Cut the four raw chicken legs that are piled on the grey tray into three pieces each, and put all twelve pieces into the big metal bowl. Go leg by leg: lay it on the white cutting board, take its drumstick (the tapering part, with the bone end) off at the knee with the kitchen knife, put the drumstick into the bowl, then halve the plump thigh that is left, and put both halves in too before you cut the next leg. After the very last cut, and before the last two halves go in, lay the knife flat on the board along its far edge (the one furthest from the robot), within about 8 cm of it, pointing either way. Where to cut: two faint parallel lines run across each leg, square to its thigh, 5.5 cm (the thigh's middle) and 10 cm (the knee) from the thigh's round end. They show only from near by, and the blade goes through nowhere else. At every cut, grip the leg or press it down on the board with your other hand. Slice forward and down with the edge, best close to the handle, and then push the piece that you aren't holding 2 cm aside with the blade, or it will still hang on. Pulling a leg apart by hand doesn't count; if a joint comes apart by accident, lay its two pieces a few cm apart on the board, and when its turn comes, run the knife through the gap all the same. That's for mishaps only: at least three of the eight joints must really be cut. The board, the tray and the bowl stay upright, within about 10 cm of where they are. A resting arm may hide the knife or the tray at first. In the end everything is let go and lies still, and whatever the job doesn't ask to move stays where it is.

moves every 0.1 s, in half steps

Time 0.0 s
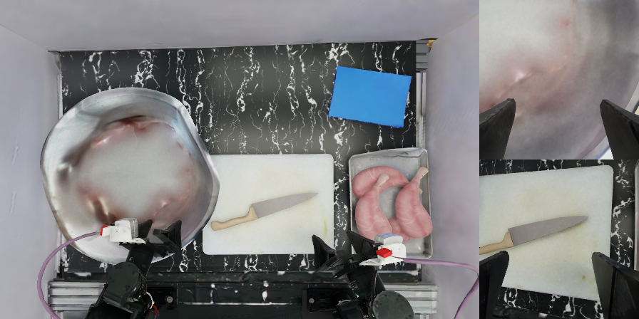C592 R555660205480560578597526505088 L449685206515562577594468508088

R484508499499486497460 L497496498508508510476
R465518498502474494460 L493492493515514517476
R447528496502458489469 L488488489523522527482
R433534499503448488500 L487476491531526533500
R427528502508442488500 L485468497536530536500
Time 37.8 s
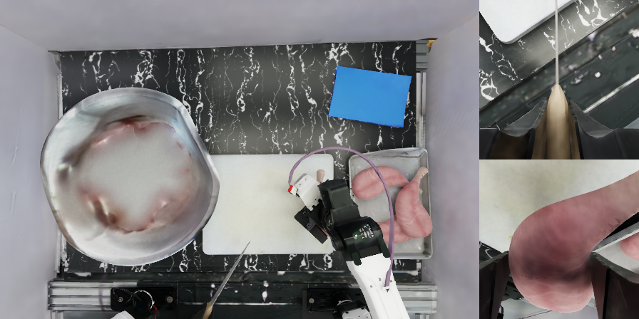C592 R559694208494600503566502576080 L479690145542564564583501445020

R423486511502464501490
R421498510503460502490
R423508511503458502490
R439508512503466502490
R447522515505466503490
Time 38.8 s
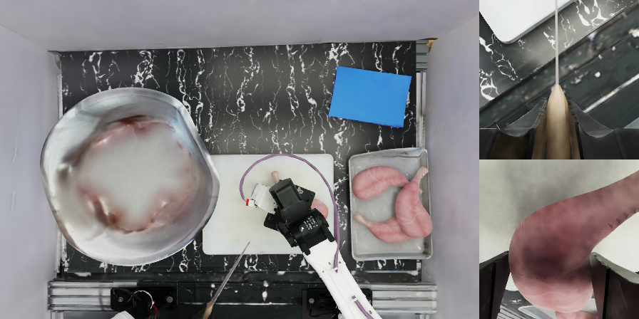C592 R541705210493600501535502594080 L479690145542564564583501445020

R492520502501494503490
R492516502501494503490
R492514502
R494516498
R496516495
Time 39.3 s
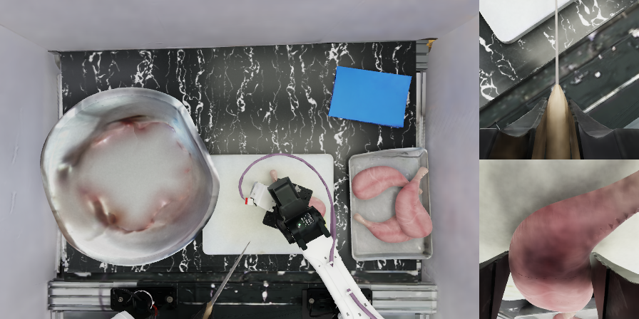C592 R540709211493600501534501594080 L479690145542564564583501445020

R496516495
R496508495
R495504497
R495498497
R495498497
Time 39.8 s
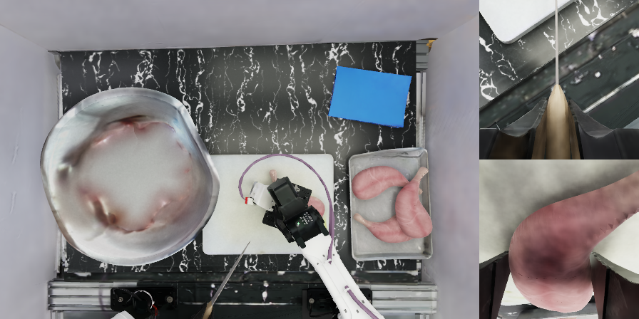C592 R540711211493600502534501594080 L479690145542564564583501445020

R496498495
R496498495
R499498494
R499498494
R501498496
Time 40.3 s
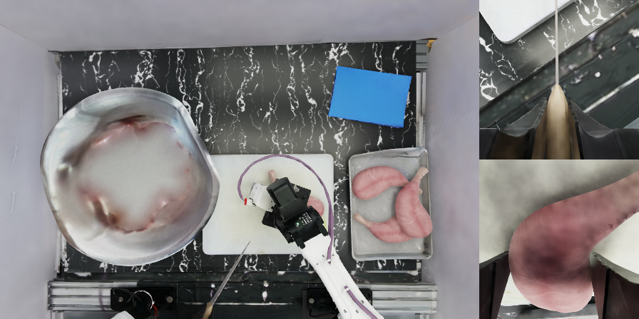C592 R540711211492600501532501595080 L479690145542564564583501445020

R501496496
R501496496
R502496497
hold
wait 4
R500498500502502501514
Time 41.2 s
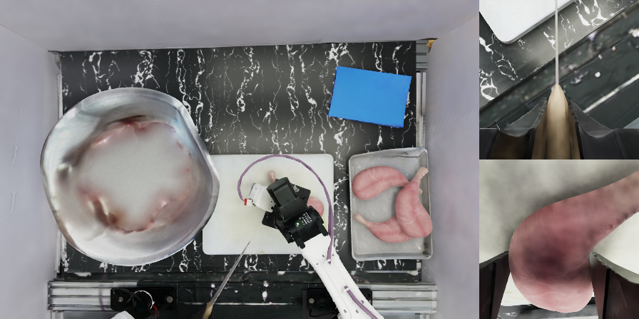C592 R540711211492600501532502595080 L479690145542564564583501445020

R500498500502502501509
R500498500502502501509
hold
hold
hold
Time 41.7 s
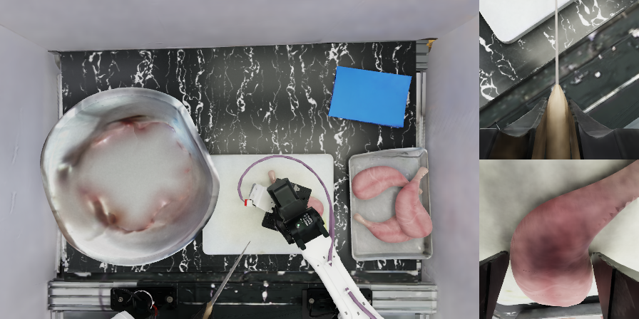C592 R540710210492600501532502595087 L479690145542564564583501445020

hold
R500480500
R499458502
R501428503
R499404509
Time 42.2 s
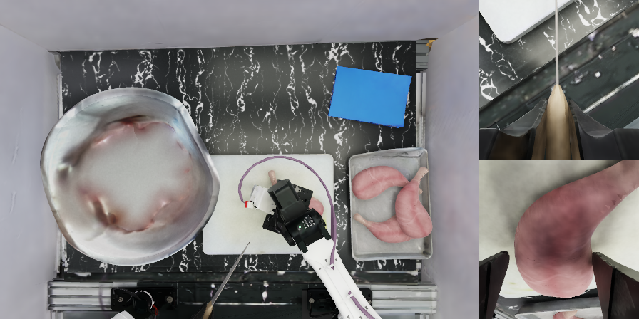C592 R540706210492600500532502595087 L479690145542564564583501445020

R499418509501516503500
R502446504497530505500
R505478496491542506500
R507492497488552507500
R504492505491558511500
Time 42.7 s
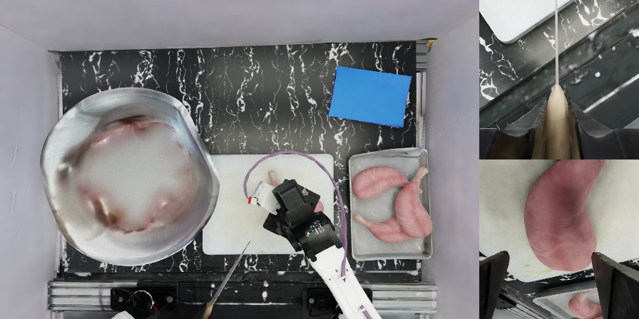C592 R541698209490600500547504588087 L479690145542564564583501445020

R501492510492560512500
R497492512494560513460
R496492514494560513460
R496492514494560513460 L511498512502498501490
R496494514493562514460 L522496524503496499490
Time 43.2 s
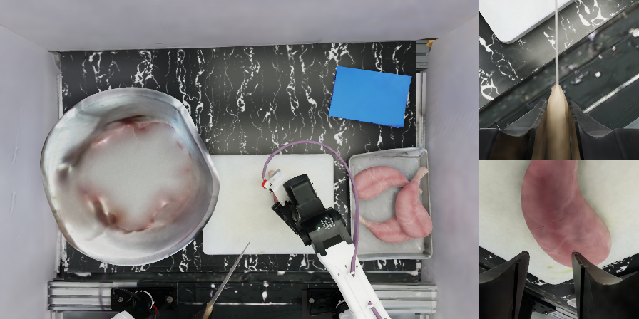C592 R542698208486599499573511568038 L480690146541564565583502445020

R496494514494558513460 L543494543503494499490
R495494516494556513469 L561490557502492497490
R495496516498546511491 L564488552503494495490
R495498516498542511500 L577480551503498492490
R496498517499542512500 L586472552503498488490
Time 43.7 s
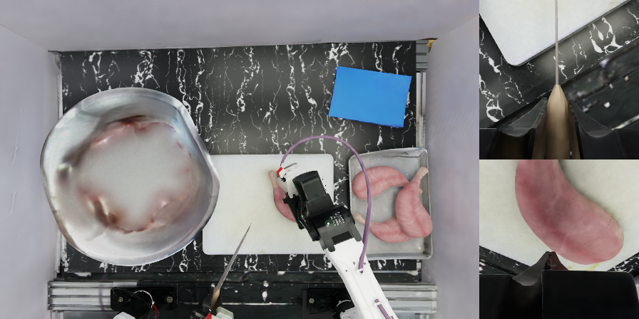C592 R542698209482598499588516545000 L485692156533564569587507451020

R498498513498542511500 L594466557503496485490
R498498513498542511500 L598462562504496483490
R498498513498542511500 L599462563504496483490
R498500513499542509500 L597462564504496483490
R500500514499542509500 L597460567504496483490
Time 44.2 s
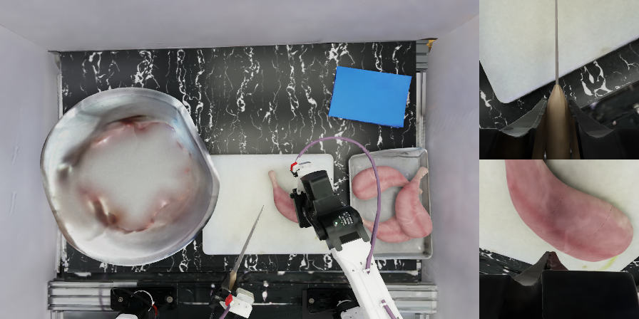C592 R542698208479598500595520523000 L497691168529563572590508457020

R499500516501542510500 L598460570505496482490
R499498516501542510500 L596460568505496482490
R499498516499542512500 L597462571507494483490
R500498519499544512500 L597462571507494483490
R500500519499542512500 L594464572507494483490
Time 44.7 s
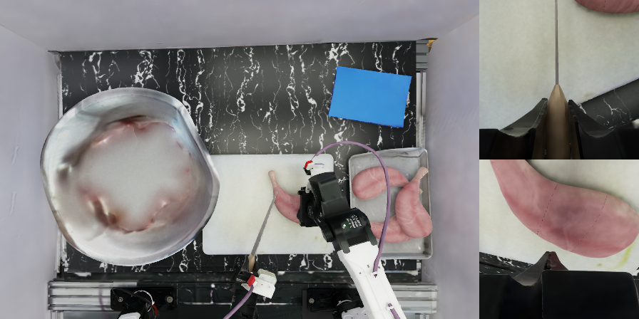C592 R543698208476597503597524501000 L510690180525561575592508462020

R500500519499540509500 L586476566507496483490
R498500518499536509500 L574484554507498483490
R498498518500532507500 L567490544504500483490
R499498516502528508500 L559488537504500483490
R501498517503524507500 L556482535505500482490
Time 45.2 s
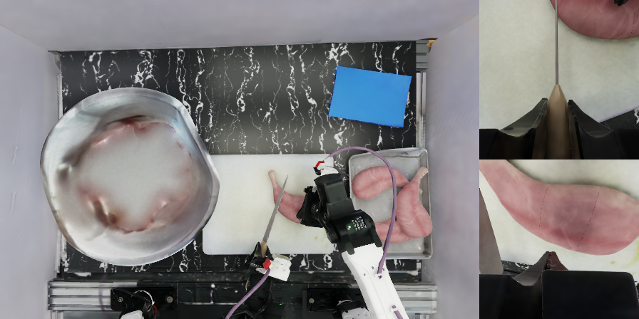C592 R543698208475597505595526483000 L517693187523561576593509464020

R501498517503520507500 L551474531505500482490
R500498519503518507500 L547474526505500482490
R501500517503518507500 L546476525505500482490
R502500516501518506500 L544478524503500481490
R502500516501520506500 L544480524504500483490
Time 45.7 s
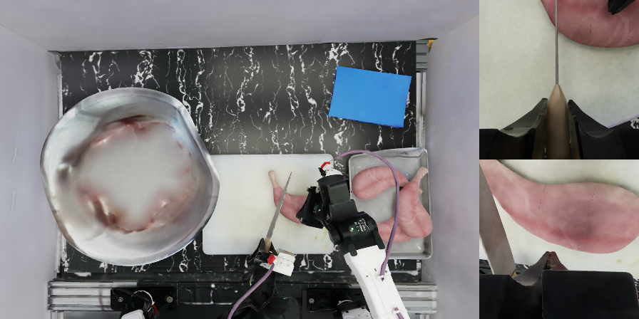C592 R543698208474596506593527474000 L520695189524560576593508464020

R501498517503520507500 L543480526504500483490
R501500517504516505500 L542476523504500483490
R502498516504512505500 L539472521504500483490
R501498517505508503500 L536470519504500483490
R501500517505506503500 L532470517504500483490
